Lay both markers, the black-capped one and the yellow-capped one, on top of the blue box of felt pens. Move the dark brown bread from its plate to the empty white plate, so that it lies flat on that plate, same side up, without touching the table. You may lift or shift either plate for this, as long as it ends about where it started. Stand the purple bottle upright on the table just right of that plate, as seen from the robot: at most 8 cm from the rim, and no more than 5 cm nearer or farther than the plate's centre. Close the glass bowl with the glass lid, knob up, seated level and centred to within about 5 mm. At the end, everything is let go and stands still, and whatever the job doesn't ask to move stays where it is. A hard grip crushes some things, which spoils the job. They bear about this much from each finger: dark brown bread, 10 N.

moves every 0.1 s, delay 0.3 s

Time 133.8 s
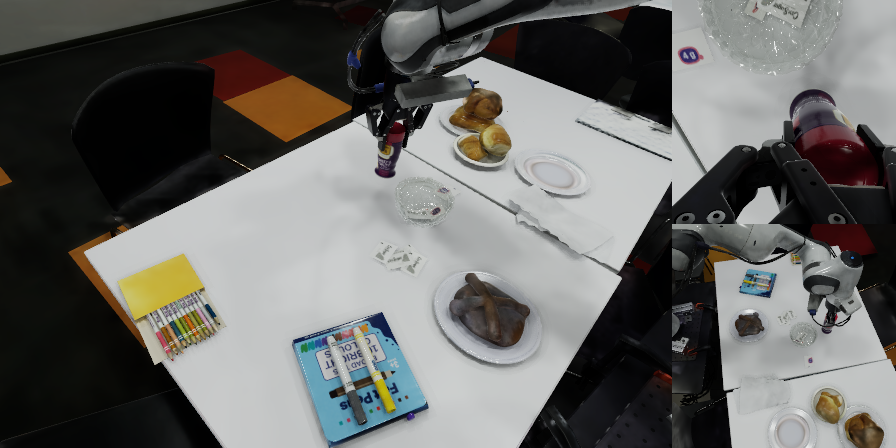C545 R540621429501600500406501465049e599512334

hold
R499501501
R498501502
R498500502
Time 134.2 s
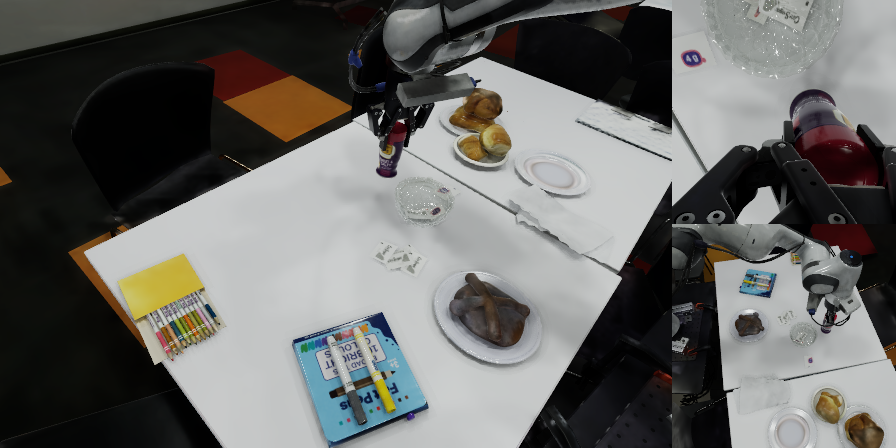C545 R541620428501600500406501465049e600511333

R498500502
R498500502
R498500502
R499500502
R499500502
R499500502
R499500502
R499500502
R499500502
R499500502
R500479501
R501457500
R513443490
R525436478
R537451466
R545470457497500499490
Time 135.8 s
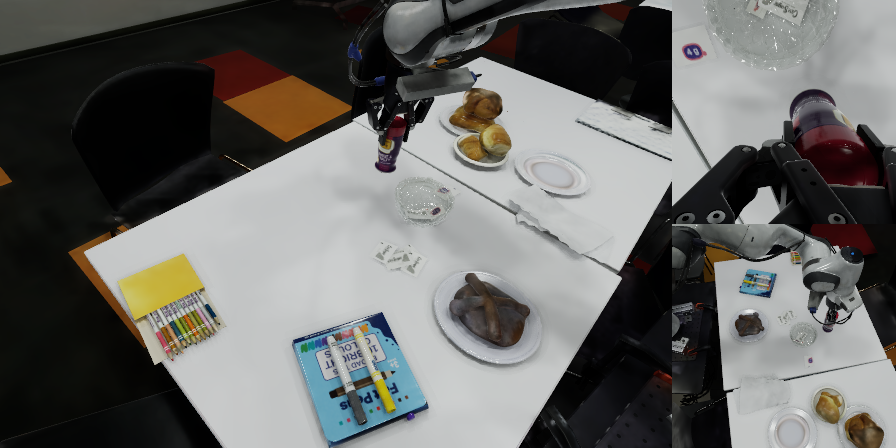C545 R540613430500600502406501465049e601508332

R549487452497499498490
R550497451497499499490
R548501453
R547501454
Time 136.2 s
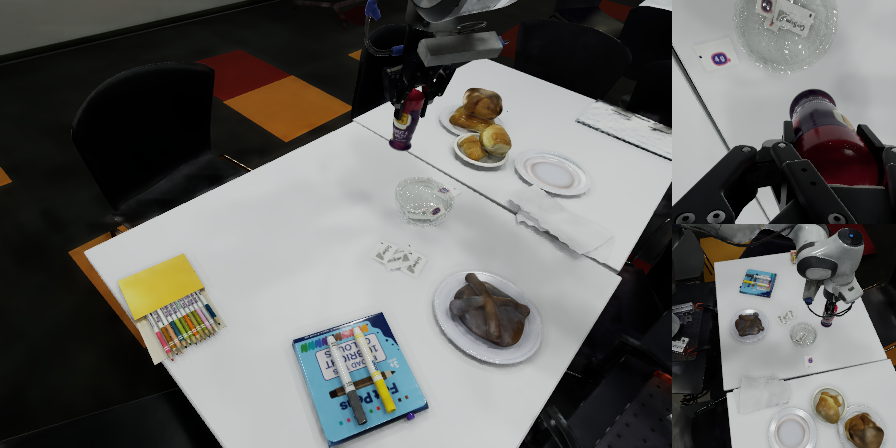C545 R548600423500600501406501467049e607497325

R547500455
R548499456
R548498457
R548500457
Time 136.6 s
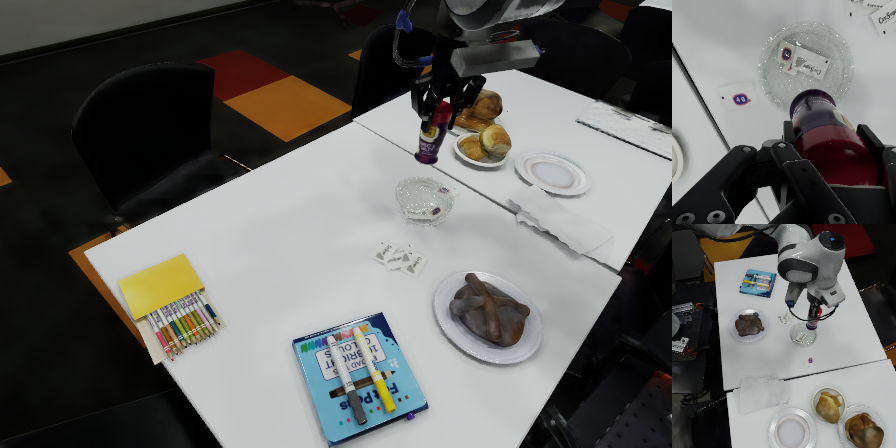C545 R559601413501600499406501467049e613487318

R547501457501497501490
R546503458501497501490
R546507459
R545510460
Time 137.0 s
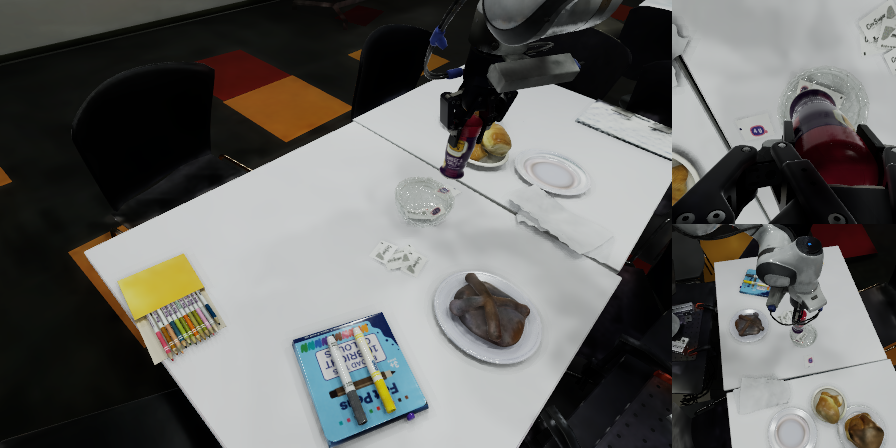C545 R569601404501600499406501467049e619481311

R544512461
R543516463
R542518464
R541520465
